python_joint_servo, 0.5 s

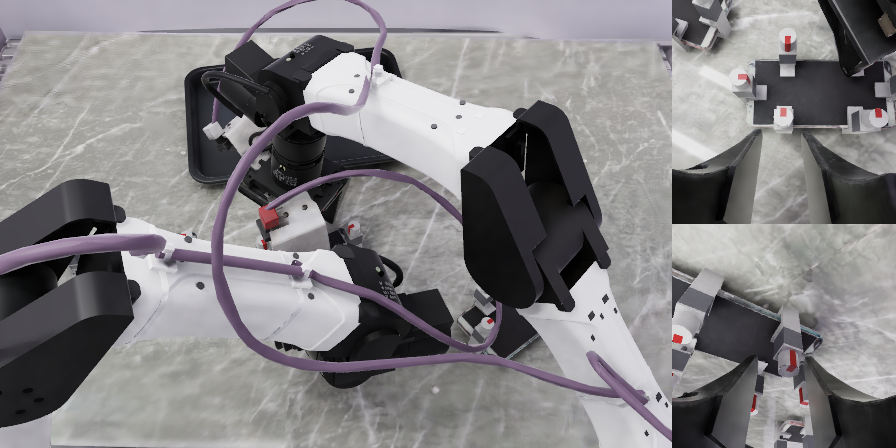R joints 46 138 124 -68 -1 -11, 330 29 62, 10 11 -99, 83 -55 2, 40. L joints -71 112 72 -63 -59 -105, 224 55 75, 77 40 -51, 46 -89 0, 33. Camera -116 2 711, 57 0 -82, 0 -100 0
right.servo_j([0.797, 2.404, 2.165, -1.191, -0.011, -0.188])
right.gripper.move(0.040)
left.servo_j([-1.235, 1.947, 1.255, -1.107, -1.024, -1.835])
left.gripper.move(0.033)

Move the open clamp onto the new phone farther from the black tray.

right.servo_j([0.791, 2.224, 1.939, -0.999, 0.092, 0.317])
right.gripper.move(0.034)
left.gripper.move(0.032)
